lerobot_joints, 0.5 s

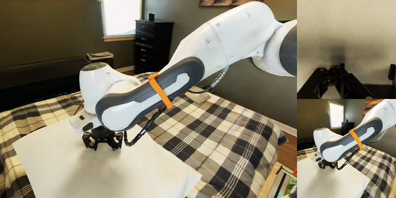R joints 20 39 22 -89 -16 125 -98, 555 431 290, 0 1 -100, -59 -81 -1, 63. Camera 174 550 768, 65 -55 -52, -62 -78 5
{"j1.pos": 19.8, "j2.pos": 39.3, "j3.pos": 22.0, "j4.pos": -89.2, "j5.pos": -15.6, "j6.pos": 125.4, "j7.pos": -97.8, "grip.pos": 72}

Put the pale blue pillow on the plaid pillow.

{"j1.pos": 20.2, "j2.pos": 38.9, "j3.pos": 21.6, "j4.pos": -89.3, "j5.pos": -15.9, "j6.pos": 125.1, "j7.pos": -96.7, "grip.pos": 33}
